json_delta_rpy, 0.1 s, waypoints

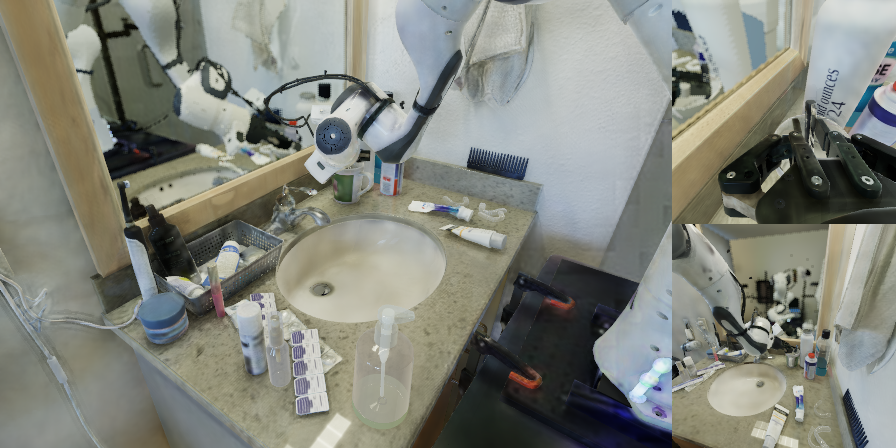R 730 -224 116, 49 -74 -46, -84 -55 0, 24. Camera 110 572 500, 55 -67 -51, -77 -64 0

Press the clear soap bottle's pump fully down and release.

{"arm": {"position": {"x": -33.6, "y": 34.8, "z": 66.3}, "rotation": {"roll": 0.0, "pitch": 0.7, "yaw": -0.6}}}
